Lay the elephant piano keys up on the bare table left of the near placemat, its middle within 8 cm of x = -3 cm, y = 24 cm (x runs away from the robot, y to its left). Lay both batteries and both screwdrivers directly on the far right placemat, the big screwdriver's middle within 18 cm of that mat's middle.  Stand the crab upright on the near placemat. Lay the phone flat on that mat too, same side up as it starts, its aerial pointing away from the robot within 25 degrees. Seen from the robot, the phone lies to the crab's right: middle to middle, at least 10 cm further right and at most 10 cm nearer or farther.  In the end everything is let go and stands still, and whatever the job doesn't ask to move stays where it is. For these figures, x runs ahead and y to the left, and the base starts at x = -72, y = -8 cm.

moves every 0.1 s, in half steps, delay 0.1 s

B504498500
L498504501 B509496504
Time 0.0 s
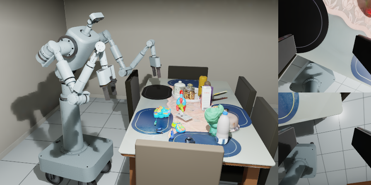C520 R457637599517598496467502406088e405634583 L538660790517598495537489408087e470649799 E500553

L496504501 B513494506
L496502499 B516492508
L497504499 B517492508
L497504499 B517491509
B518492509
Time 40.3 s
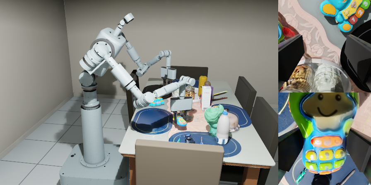C520 R572700638500600500596500526062e511631577 L560679763501600500429500571062e511644820 E500553

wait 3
R484496505500520498490
R467492510500538498490
R447492516498554500490
R433490521498570498490
R428492527500576498490
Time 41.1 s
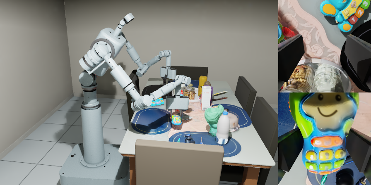C520 R563698640500600498600499490062e507635577 L560679763501600500429500571062e511644820 E500553

R426494525500578498490e472532502
R422498526500578498490e474526498
R424498526500578496490
R428502525500578496490
R426504525500578496490e469532514
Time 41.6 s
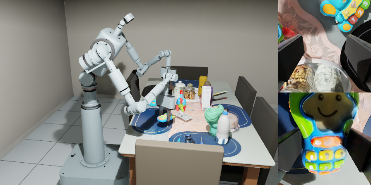C520 R541697647502600496558496418062e497647580 L560679763501600500429500571062e511644820 E500553

R428506525502578496490e475524510
R435506519500576496490
R435514521500576496490
R437520523502576496490e458534523
R449540520502540498490e477514494
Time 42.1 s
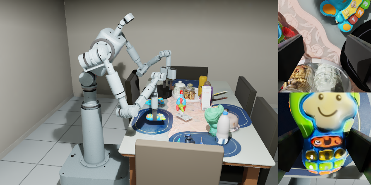C520 R525698652503600494491494401062e488656586 L560679763501600500429500571062e511644820 E500553

R463558513498506498490
R478552504
R492540501e514486473
R500520498e530476472
R504504494
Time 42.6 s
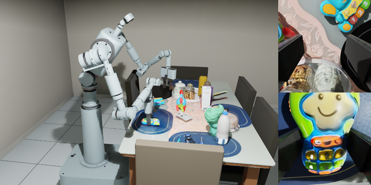C520 R519710654503600493480494402062e485657583 L560679763501600500429500571062e511644820 E500553

R500502498500498500519
R500502500500500500519e517486491
R500500500500500500510e517486491
hold
hold
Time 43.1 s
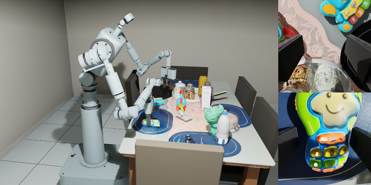C520 R518710655503600494481495402081e489654581 L560679763501600500429500571062e511644820 E500553

hold
hold
R500472500 L517490481496488496500
R498442500 L531480462493474490500
R483418483 L552470438489462485500
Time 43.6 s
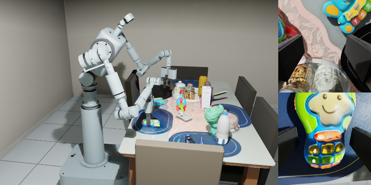C520 R518705653503600493481493402081e490653579 L563678759503600498423504563062e511645815 E500553

R467404460 L566466421485452481500e510516411
R456418441 L570472417481452483495e501520404
R448440419e491484434 L568480411479454483495
R457462433e490486441 L553492432483464489500
R470480448 L539502455487476493500
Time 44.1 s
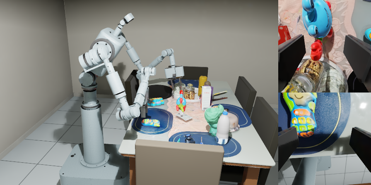C520 R507686640503600493482494402081e491650572 L580672741521597488406523526058e513648798 E500553

R484490473 L518502477494488496500
R499498488 L502500494e493506482
Le495506488
Re496506506
Re496506506
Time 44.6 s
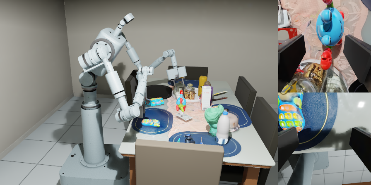C520 R504684634503600493480494402081e491646563 L584671735525596486405527517058e512649792 E500553

Re496506506
L504524506
L509546509
L508552505
L510550497
L508542495e483514485
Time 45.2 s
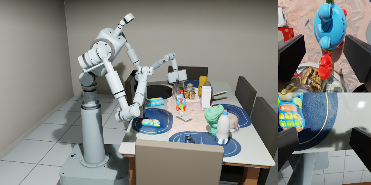C520 R504684634503600494480494402081e491646563 L586679736525596485405527517058e510651794 E500553

L508536497e483514483
L504522496500500500460
L500506500500500500460
L498500500500500500467
L500500500500500500484
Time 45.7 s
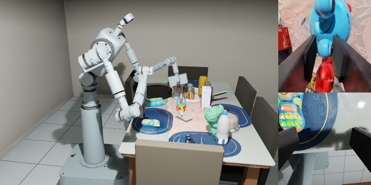C520 R504684634503600494480494402081e491646564 L588686736525596486405527517023e507653792 E500553

L500500500500500500486
L500500502500500500486
L500500500500500500486
L500480500
L500462500
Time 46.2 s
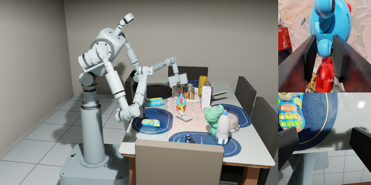C520 R504684634503600494480494402081e491646564 L586686736524596487405526517023e508653792 E500553

L502454500
L502450500
L502472498
L502492498e499500488
Le497502488
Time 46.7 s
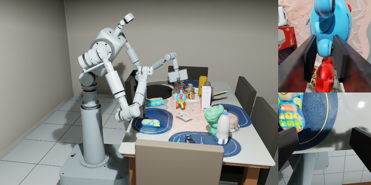C520 R504684634503600494480494402081e491646564 L587677736524596487405526517023e510651790 E500553

hold
hold
hold
L479492486
L458488471
L430488453
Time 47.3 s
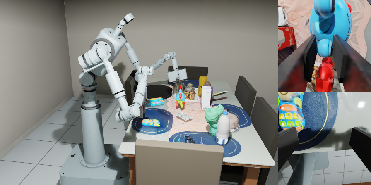C520 R504684634503600494480494402081e491646564 L583675733524596486405526517023e508652787 E500553

L411486441
L403490433
L398496429
L396500428
L396504430e472514470
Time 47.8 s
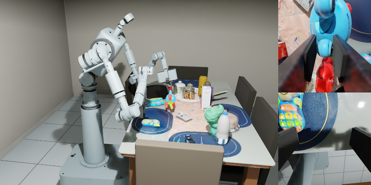C520 R504684634503600494480494402081e491646564 L560673718524596487405526516023e500657777 E500553

L399516431e472514480
L405524437
L435540457
L464552477
L485546493
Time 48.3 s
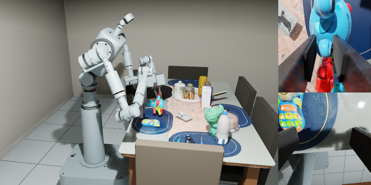C520 R504684634503600494480494402081e491646564 L538679702524596485405526517023e491662772 E500553

L494538500
L498520502502500500526
L498506502502500500526
L500502500500500500514
Le489502493
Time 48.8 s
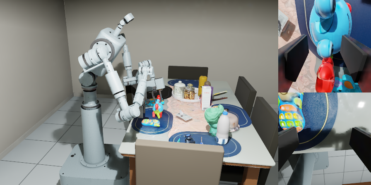C520 R504684634503600494480494402081e491646564 L537686702524596487405526517048e487664775 E500553

Le489502491
hold
hold
hold
L494468506500500502500
L489438513502500504500
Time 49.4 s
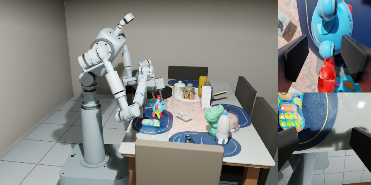C520 R504684634503600494480494402081e491646564 L536684703523596487405525517048e489662772 E500553

L519420533505500508500
L548412551505500514500
L554434546505500512500
L549460534502500506500e563464515
L528480520e540480521
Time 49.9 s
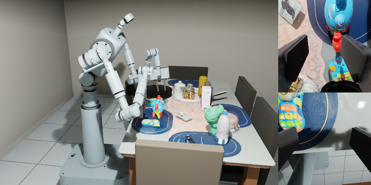C520 R504684634503600494480494402081e491646564 L544666712515598490403517519048e499655766 E500553

L509494507
hold
hold
hold
hold
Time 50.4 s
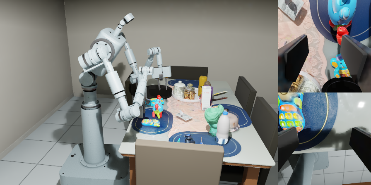C520 R504684634503600494480494402081e491646564 L547664715515598491403516518048e504653769 E500553

hold
hold
hold
hold
hold
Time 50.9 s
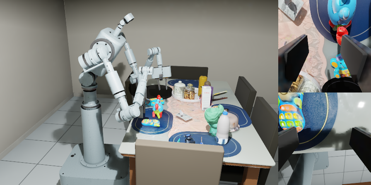C520 R504684634503600494480494402081e491646564 L546664715515598491403516518048e504653769 E500553

hold
hold
hold
hold
hold
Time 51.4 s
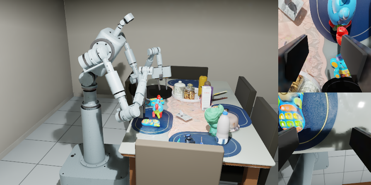C520 R504684634503600494480494402081e491646564 L546664715515598491403516518048e504653769 E500553

done
